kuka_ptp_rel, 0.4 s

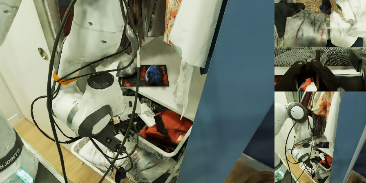R joints -16 39 -10 -158 -22 211 -4, 342 -110 -86, 22 1 -97, -4 100 0, 56. Camera -28 -469 653, 56 44 -70, 62 -78 0

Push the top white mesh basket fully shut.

PTP_REL {A1 0.32, A2 6.52, A3 3.59, A4 10.06, A5 2.19, A6 7.61, A7 1.89}
GRIP(55.6)
